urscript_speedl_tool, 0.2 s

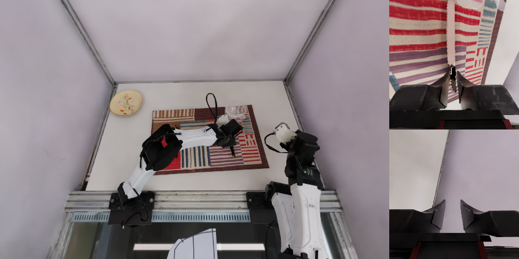R 440 665 312, 51 47 72, 47 -85 22, 38. L 164 832 404, 33 82 47, 92 -39 4, 16. Camera 860, -2 86 51, 100 3 0

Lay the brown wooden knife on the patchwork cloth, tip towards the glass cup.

speedl(in_tool([0.000, 0.000, 0.000, 0.00, 0.00, 0.00]), a=5) # right
rq_move(142) # right
speedl(in_tool([-0.002, 0.001, 0.001, -0.01, -0.02, 0.00]), a=5) # left
rq_move(160) # left
